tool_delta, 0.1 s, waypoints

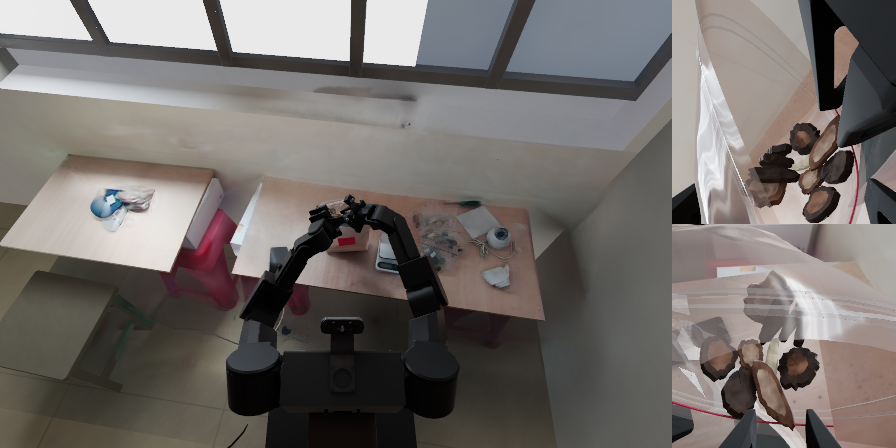R 14 1102 761, -77 50 39, 42 -7 91, 24. L -31 1068 738, 17 48 86, 46 73 -50, 78. Camera 1367, -1 84 55, 100 1 0

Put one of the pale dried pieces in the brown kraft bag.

R502500509500499501501 L503499499500502501464
